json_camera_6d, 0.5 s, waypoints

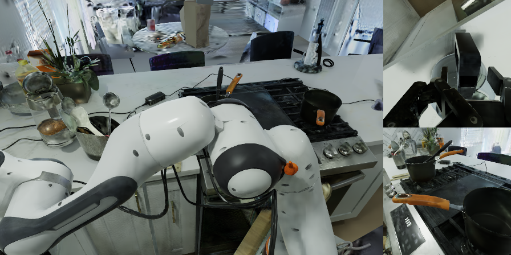R -436 312 658, -20 72 66, -34 59 -74, 55. Camera 758, 0 -78 -63
{"arm": {"position": [-0.436, 0.312, 0.658], "rotation": [0.920, 0.369, -0.129, -0.339, 0.586, -0.736], "gripper": 0.055}}

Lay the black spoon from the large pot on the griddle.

{"arm": {"position": [-0.422, 0.279, 0.626], "rotation": [0.923, 0.364, -0.125, -0.332, 0.589, -0.737], "gripper": 0.055}}
